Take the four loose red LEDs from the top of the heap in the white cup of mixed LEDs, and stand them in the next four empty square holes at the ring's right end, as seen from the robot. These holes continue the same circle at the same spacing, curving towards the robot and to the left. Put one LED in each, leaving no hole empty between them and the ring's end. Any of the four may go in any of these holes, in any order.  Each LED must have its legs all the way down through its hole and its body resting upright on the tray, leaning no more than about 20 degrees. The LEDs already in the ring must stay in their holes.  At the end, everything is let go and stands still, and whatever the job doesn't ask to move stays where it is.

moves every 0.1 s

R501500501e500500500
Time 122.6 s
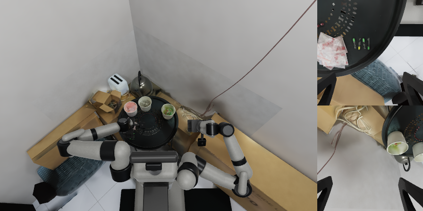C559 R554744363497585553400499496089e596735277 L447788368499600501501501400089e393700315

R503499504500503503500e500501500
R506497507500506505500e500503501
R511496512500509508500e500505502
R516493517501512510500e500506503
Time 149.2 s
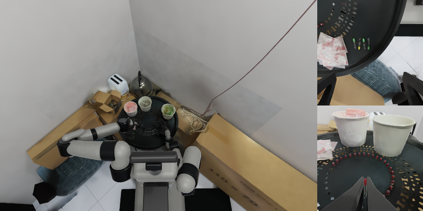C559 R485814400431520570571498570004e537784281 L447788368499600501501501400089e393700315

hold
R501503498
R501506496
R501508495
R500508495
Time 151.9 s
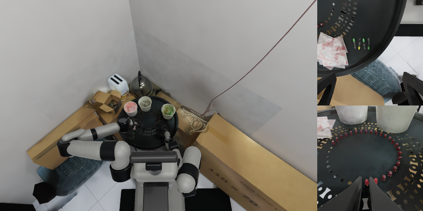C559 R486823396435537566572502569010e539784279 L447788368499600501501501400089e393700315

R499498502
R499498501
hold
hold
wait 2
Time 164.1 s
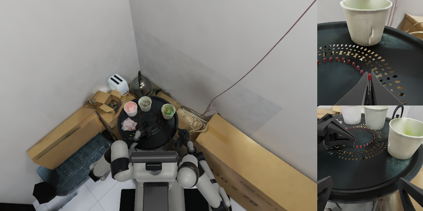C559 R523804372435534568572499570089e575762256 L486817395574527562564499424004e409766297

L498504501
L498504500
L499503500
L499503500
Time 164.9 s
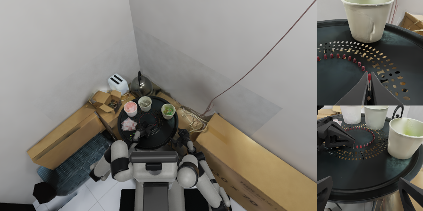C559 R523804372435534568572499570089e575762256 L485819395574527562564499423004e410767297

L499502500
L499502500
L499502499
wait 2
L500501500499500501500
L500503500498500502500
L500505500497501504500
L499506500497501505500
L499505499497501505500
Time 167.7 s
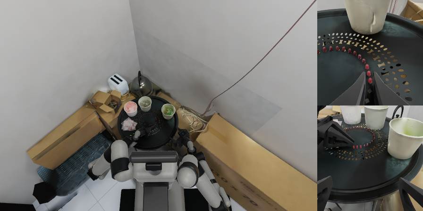C559 R523804372435534568572499570089e575762256 L484820394572536560564500423011e407764300

L503476502500504505500
L509476506499508510500
L518470513501514518500
L522467518502518524500
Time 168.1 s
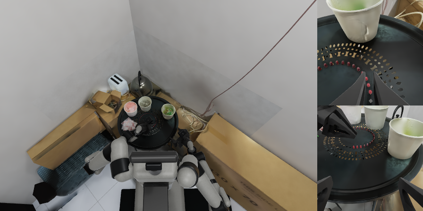C559 R523804372435534568572499570089e575762256 L488812396570552549552509415011e404757308

L525466524503520526500
L528465528503521525500
L530468529503521525500
L529473530502520527500
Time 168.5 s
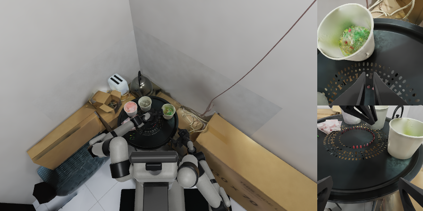C559 R523804372435534568572499570089e575762256 L499802405558576530518524405011e411746329

L530476530502520527500
L533477530502521526500
L531483528502521526500
L530488525502520525500
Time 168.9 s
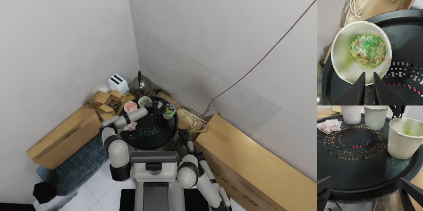C559 R523804372435534568572499570089e575762256 L509797416532593518481525405011e428732349

L528493520501516519500
L524498515501512514500
L515506508500507507500
L508513502499502502500
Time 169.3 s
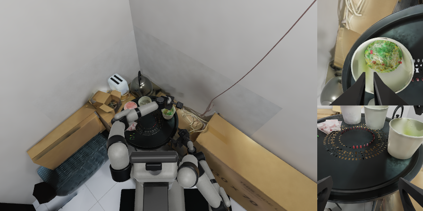C559 R523804372435534568572499570089e575762256 L517796422519597517464523409011e443726355

L501514500
L501511499
L501505500
L503501500
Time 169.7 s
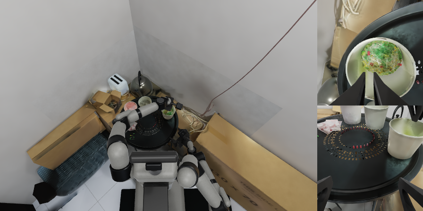C559 R523804372435534568572499570089e575762256 L517800422518597516465521409011e445727355

hold
hold
hold
hold
hold
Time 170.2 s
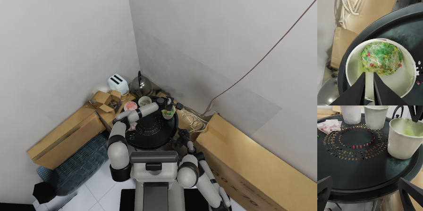C559 R523804372435534568572499570089e575762256 L517800422518597515464521409011e445727355

hold
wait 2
L501507501500501500500
L502514502500502500500
L503523503
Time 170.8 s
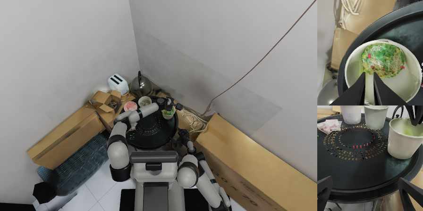C559 R523804372435534568572499570089e575762256 L517804423518597515463521410011e447729355

L505527503499501500500
L506522502
L507515500
L505505501
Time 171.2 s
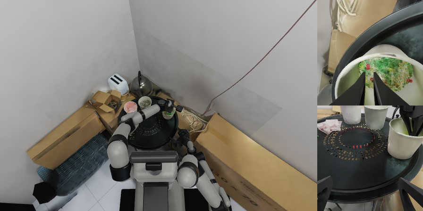C559 R523804372435534568572499570089e575762256 L519811424518597514462520410011e451732354

L502500501
hold
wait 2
L500503501
L501506502501499500500
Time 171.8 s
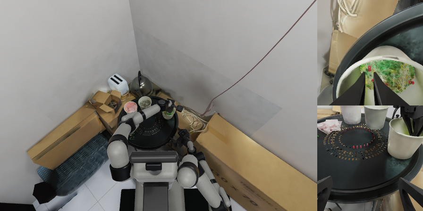C559 R523804372435534568572499570089e575762256 L519812424519597515462521410011e452733354

L502509501
L503510500
L503508500
L502506500
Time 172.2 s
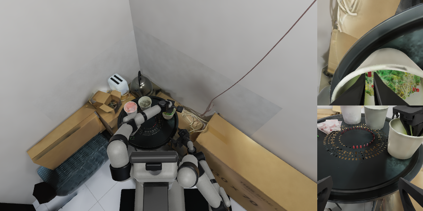C559 R523804372435534568572499570089e575762256 L519815425518597515463521410011e454734354

L502505500
L502503500
L501502500500500500495
L501501500500500500495
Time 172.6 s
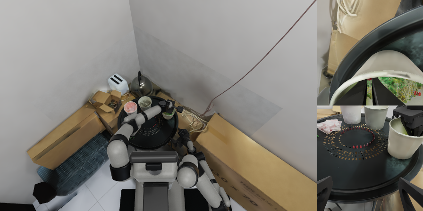C559 R523804372435534568572499570089e575762256 L520816425518597515463521410005e455734354

L500501500500500500495
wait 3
L500501499500500500509
hold
hold
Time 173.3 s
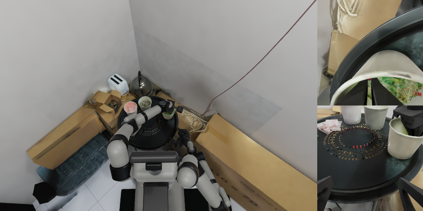C559 R523804372435534568572499570089e575762256 L520816425519597516463522410004e455735354

hold
L498494498
L495487497
L492477496
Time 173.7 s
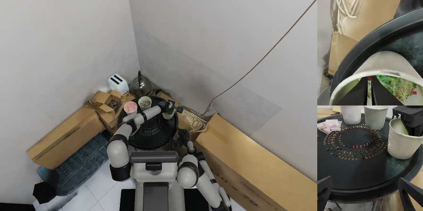C559 R523804372435534568572499570089e575762256 L520814423520597516463522410004e452734354

L489469498
L490465498
L490466497
L487472493500497496500
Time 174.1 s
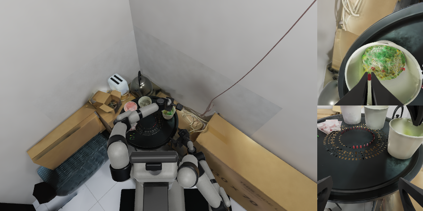C559 R523804372435534568572499570089e575762256 L518803422520597516463522410004e446729355

L484477490500494491500
L477486487499488484500
L473492485499484478500
L471500480498483476500
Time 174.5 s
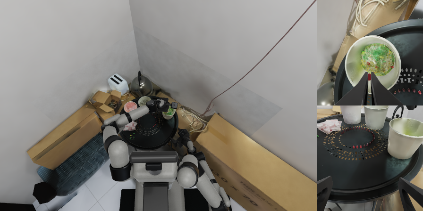C559 R523804372435534568572499570089e575762256 L512793416543588522484531406004e427733347

L470507476497483476500
L470512475497483475500
L472515474497484474500
L473520473497485474500
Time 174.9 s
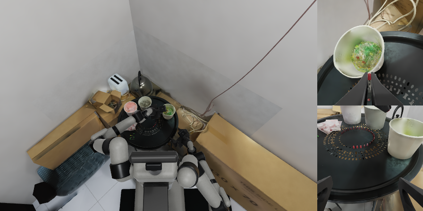C559 R523804372435534568572499570089e575762256 L502796408566567533518529406004e410745330

L475521473497485474500
L477522474497485474500
L478523476498485474500
L479523478498485474500
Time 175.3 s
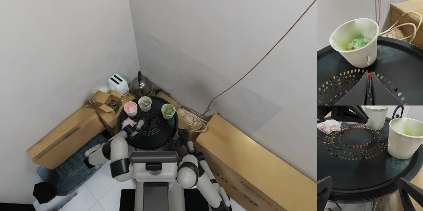C559 R523804372435534568572499570089e575762256 L493802399578539548546516413004e404755311

L480524480497485475500
L482525485497488481500
L486522488498491486500
L491515495499495493500
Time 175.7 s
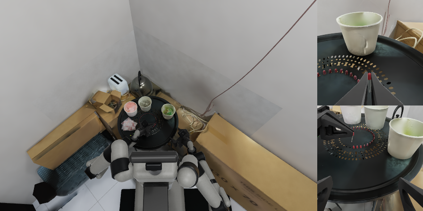C559 R523804372435534568572499570089e575762256 L487810393578522558560501420004e405762300

L496510499500498497500
L497506501
L496505502
L498505500
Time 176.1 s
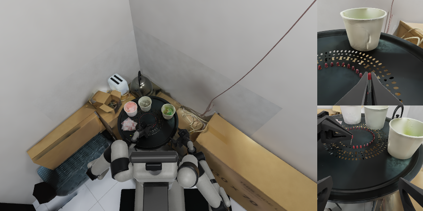C559 R523804372435534568572499570089e575762256 L485814393577520561562500422004e407764299

L498504500
L499503500
L499503501
hold
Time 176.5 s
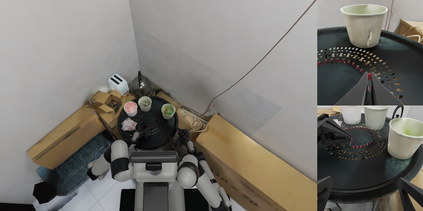C559 R523804372435534568572499570089e575762256 L485816393577520561562500422004e407764299

hold
hold
hold
hold
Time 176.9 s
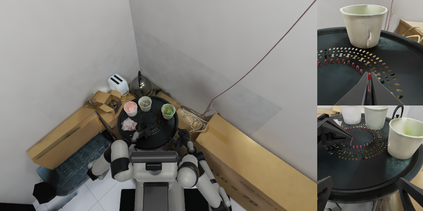C559 R523804372435534568572499570089e575762256 L485816393577520560562500421004e407764299

hold
L498500501
L496500502
L497502501
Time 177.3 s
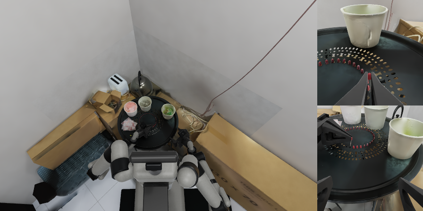C559 R523804372435534568572499570089e575762256 L484816393577520560561500421004e408764299

L499503500
L499504499
L500503499
L500502499
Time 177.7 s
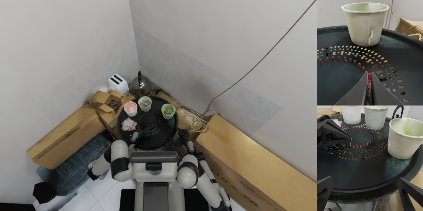C559 R523804372435534568572499570089e575762256 L484817394577520560562500421004e408765299

hold
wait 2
L500502499
L499503499
L498504499
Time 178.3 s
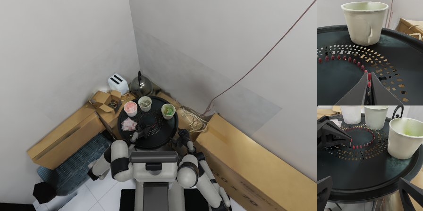C559 R523804372435534568572499570089e575762256 L483818393577520560561500421004e408765299

L498504500
L498504500
L498505499
L498504499
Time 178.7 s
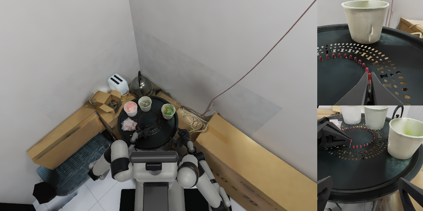C559 R523804372435534568572499570089e575762256 L483819393577519560561500421004e409765299

L499503499
L499502499
L499503499
L499502499
L499502499
L499502499
hold
L500503500498500502500
L499504500496500505500
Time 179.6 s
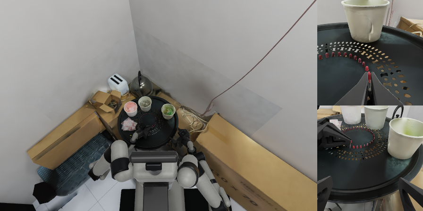C559 R523804372435534568572499570089e575762256 L483820393577522560561499421004e408765299

L499504500495500507500
L499504500495500508500
L498504500495500507500
L498504499495500507500
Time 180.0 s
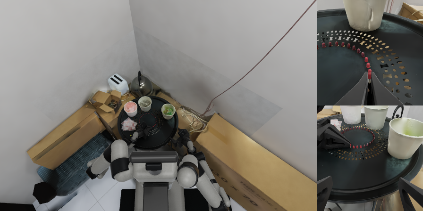C559 R523804372435534568572499570089e575762256 L482823392575534557561499421004e406763300

L499503500497500505500
L500501500
L500499501500500501514
L500499501500500501506
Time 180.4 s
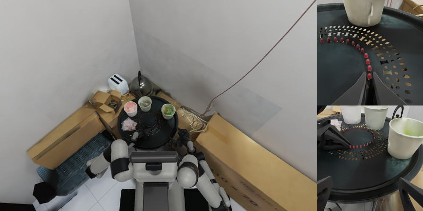C559 R523804372435534568572499570089e575762256 L482824392574537557561499421011e406762301

hold
L500498501
L500498501
hold
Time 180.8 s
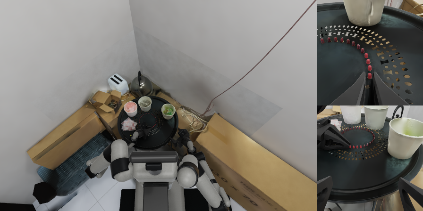C559 R523804372435534568572499570089e575762256 L482824392573538557561500421010e405761301

hold
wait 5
L499497500
L499493500
L498486499
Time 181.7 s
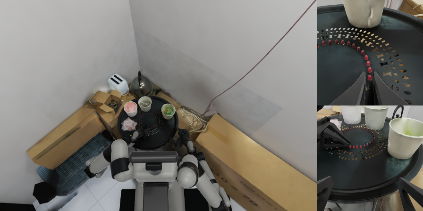C559 R523804372435534568572499570089e575762256 L482822392573538557561501421010e404760301

L497480498
L489476495498500502500
L481474492497500504500
L474474490495500507540
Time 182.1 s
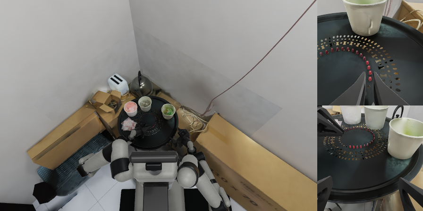C559 R523804372435534568572499570089e575762256 L477812389572542555561500421017e397750301

L471476489493500509540
L473478490495500508540
L476481491497500507540
L486492494497500504536
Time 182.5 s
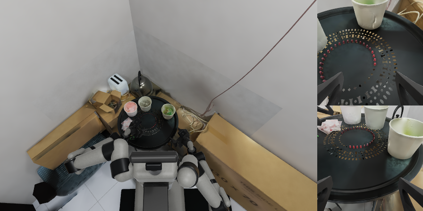C559 R523804372435534568572499570089e575762256 L468803386567552552561501421077e389734302

L495499497498500501520
L500500500499499499506
hold
hold
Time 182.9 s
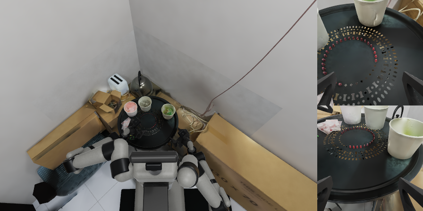C559 R523804372435534568572499570089e575762256 L467803386567553552561501421089e388731303

hold
hold
hold
hold
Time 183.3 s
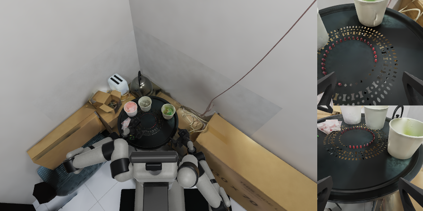C559 R523804372435534568572499570089e575762256 L467803386567553552561501421089e388731303

hold
hold
hold
hold
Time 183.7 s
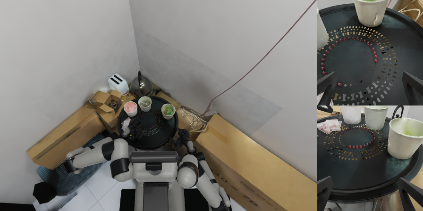C559 R523804372435534568572499570089e575762256 L467803386567553552561501421089e388731303

hold
hold
hold
hold
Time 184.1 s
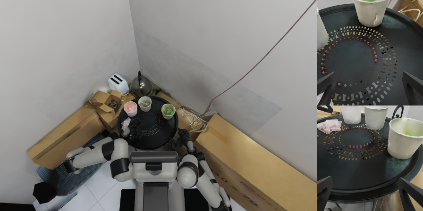C559 R523804372435534568572499570089e575762256 L467803386567553552561501421089e388731303

done
